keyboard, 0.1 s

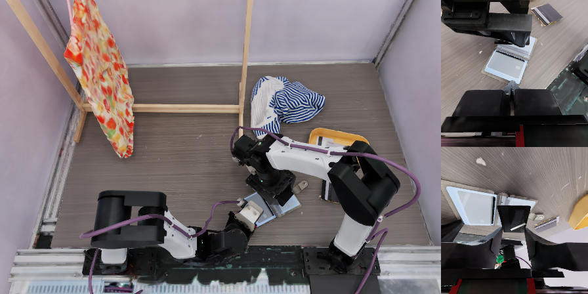R 155 911 359, 21 97 9, 69 -21 69, 53. L 67 940 282, 63 42 66, 74 -5 -67, 0. Camera 960, -2 87 50, 100 3 0

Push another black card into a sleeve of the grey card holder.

R> x4 L> w1
